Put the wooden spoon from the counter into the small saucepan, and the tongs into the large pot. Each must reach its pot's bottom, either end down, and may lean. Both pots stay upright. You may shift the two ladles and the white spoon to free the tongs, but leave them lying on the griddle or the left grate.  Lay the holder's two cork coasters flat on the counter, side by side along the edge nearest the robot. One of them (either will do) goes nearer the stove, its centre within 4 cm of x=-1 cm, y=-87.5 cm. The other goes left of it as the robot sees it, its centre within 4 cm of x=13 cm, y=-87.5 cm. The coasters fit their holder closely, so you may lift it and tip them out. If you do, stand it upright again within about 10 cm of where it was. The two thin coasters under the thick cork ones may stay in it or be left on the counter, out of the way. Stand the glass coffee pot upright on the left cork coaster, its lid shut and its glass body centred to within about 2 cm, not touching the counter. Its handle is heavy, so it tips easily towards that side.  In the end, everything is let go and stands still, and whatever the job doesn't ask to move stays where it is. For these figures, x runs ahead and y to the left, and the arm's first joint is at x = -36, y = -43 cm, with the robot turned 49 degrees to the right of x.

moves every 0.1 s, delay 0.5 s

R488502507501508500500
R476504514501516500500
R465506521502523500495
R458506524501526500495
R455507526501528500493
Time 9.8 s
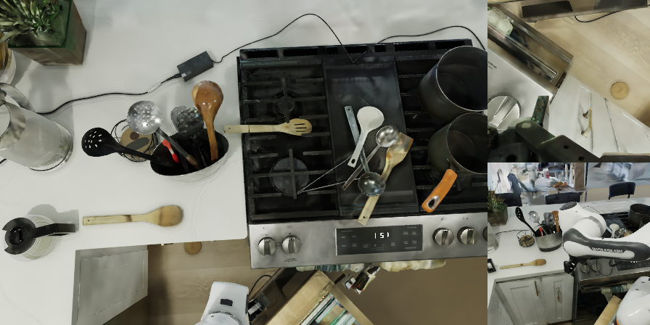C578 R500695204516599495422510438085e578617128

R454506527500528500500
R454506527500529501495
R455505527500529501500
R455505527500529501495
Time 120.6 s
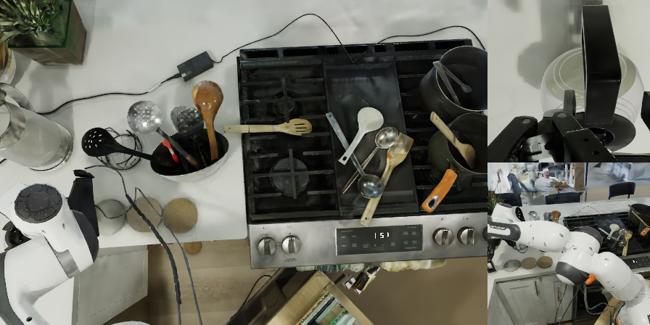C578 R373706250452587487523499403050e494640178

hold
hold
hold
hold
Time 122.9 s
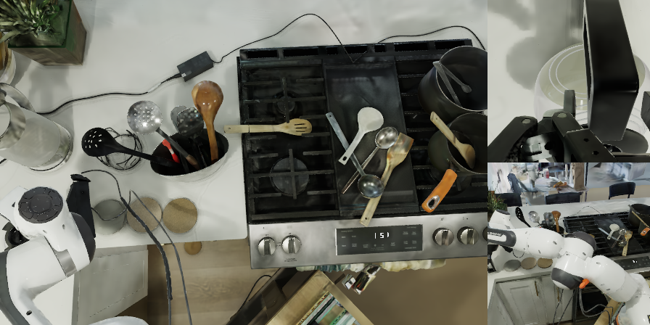C578 R367714248450585485524498403047e489647178

R500501501501501500473
R501501501500501500473
hold
hold
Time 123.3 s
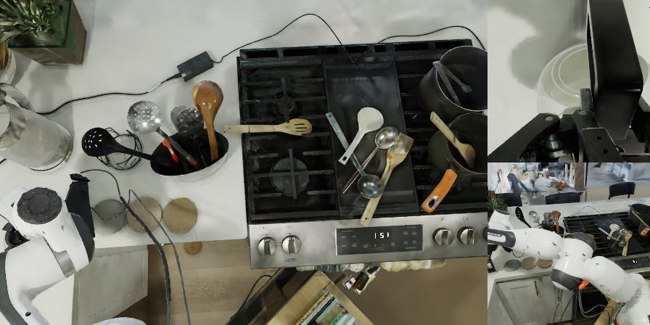C578 R366714248450586487524499403027e488647178

hold
hold
hold
hold
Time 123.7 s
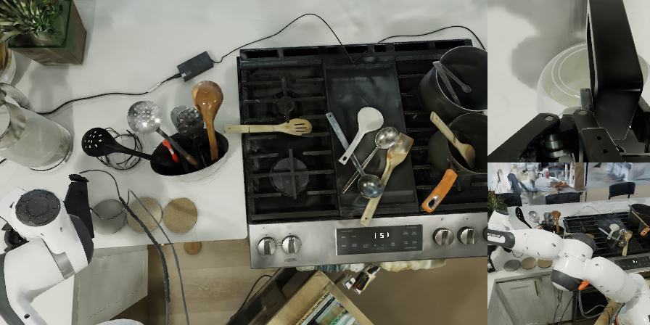C578 R366714249450586488524500403027e488647177

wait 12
R502487499
R503474499
R517471500500503500490
R531468501500506500490
R532470500500506500490
R538474500500508501490
R542479499500509501490
R547483500500510502490
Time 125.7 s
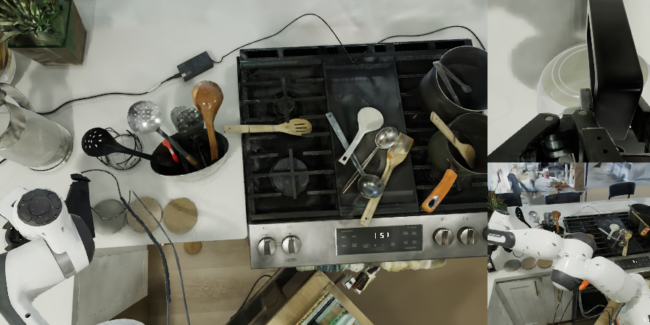C578 R367713249450586489522500403027e490645176

R536485498499508502490
R537484497499508502490
R539483499500509502490
R544482501501510502490
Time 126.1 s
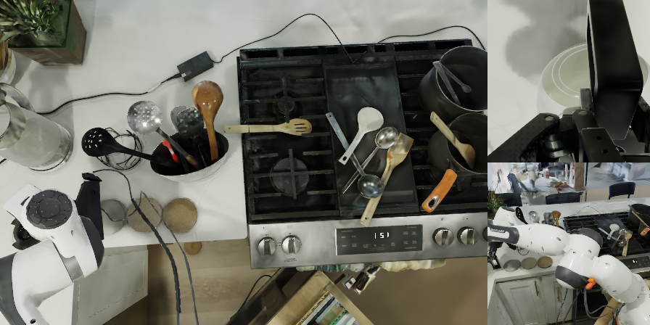C578 R378709251451587493515500401027e494637173

R533482500500507502490
R534481499500507502490
R536481501500508503490
R542481503501510503490
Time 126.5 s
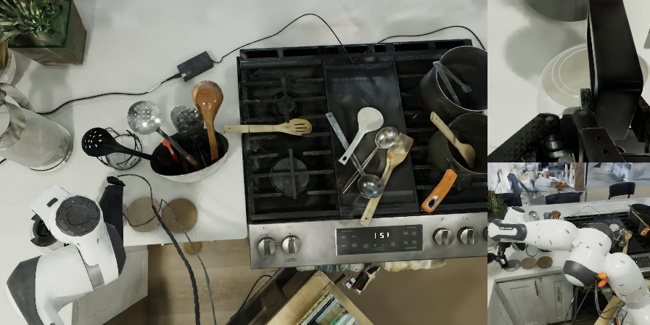C578 R390710252450587497506500400027e502629169

R531481502500508503490
R532480501500508503490
R534479503500509503490
R539479505501510503490
